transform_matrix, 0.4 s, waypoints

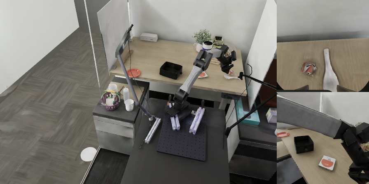R -9 -601 295, -50 -55 -66, -60 78 -20, 58. Camera -665 928 1354, 58 -48 -66, -65 -76 -1
matrix: -0.625 -0.597 -0.504 -0.009 -0.297 0.778 -0.553 -0.601 0.722 -0.196 -0.663 0.295; gripper: 0.058

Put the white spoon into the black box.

matrix: -0.584 -0.551 -0.596 -0.063 -0.266 0.824 -0.501 -0.629 0.767 -0.134 -0.628 0.274
